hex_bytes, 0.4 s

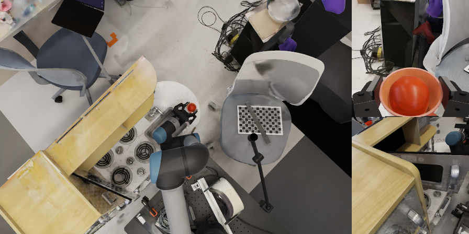R 83 1342 340, 62 44 65, 72 -1 -69, 54. Camera 1483, -1 98 21, 100 1 0

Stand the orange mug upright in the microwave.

90781B75D8CB7FC7AED4E
